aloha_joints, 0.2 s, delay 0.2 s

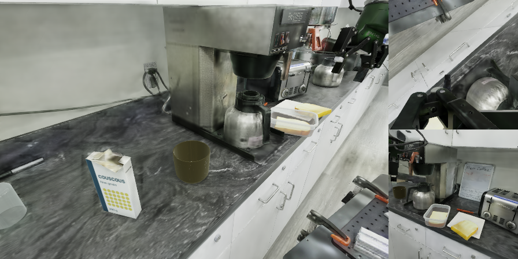R joints -2 -49 -11 -152 13 101 9, 290 12 277, 1 37 -93, 37 86 35, 74. Camera 39 627 427, 75 -44 -49, -52 -86 -3
[-0.036, -0.854, -0.191, -2.660, 0.233, 1.764, 0.156, 0.84]

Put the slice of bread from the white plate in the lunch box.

[-0.149, -0.641, -0.537, -2.650, 0.304, 2.012, 0.024, 0.69]
